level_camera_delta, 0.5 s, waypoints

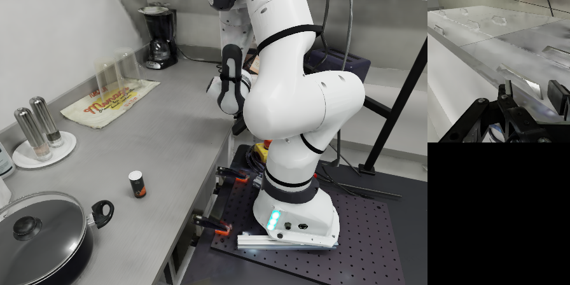R 256 653 908, 80 60 -7, -57 79 23, 45. Camera 682, 0 62 79, 100 0 0

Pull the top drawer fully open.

R555588505516511503501
